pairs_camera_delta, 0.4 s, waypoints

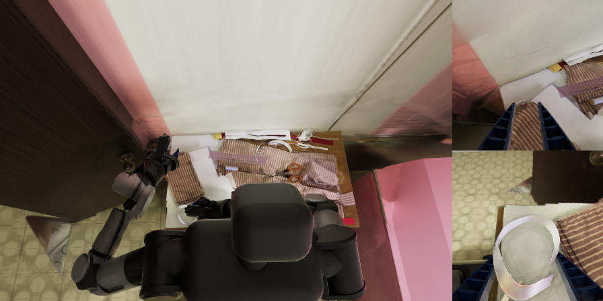R -144 273 1251, -71 24 67, -1 -95 33, 71. L -209 -3 1185, 29 -49 82, 93 33 -13, 29. Camera 1307, -2 -33 -94

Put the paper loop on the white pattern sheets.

R: position x=-1 y=+2 z=-1 rotation rx=-0.2 ry=-0.3 rz=+0.0 grip=-1 | L: position x=+0 y=+0 z=+0 rotation rx=+0.1 ry=-0.1 rz=+0.0 grip=+1
